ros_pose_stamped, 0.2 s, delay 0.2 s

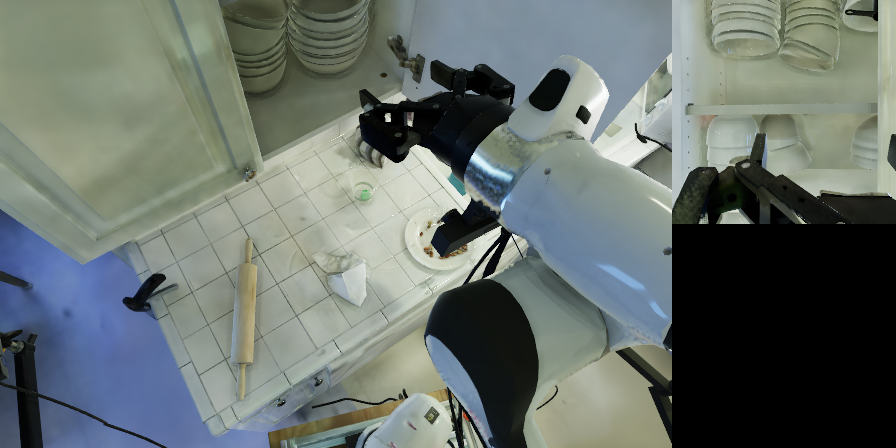R 385 -55 842, 92 22 -32, -23 97 0, 83. Camera 56 98 1201, 44 -11 -89, -24 -97 0
pose: {position: {x: 0.3852, y: -0.0550, z: 0.8421}, orientation: {x: -0.096, y: 0.807, z: 0.068, w: 0.579}}
gripper: {position: 0.0834}

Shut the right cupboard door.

pose: {position: {x: 0.3388, y: -0.1675, z: 0.8415}, orientation: {x: -0.055, y: 0.812, z: 0.038, w: 0.580}}
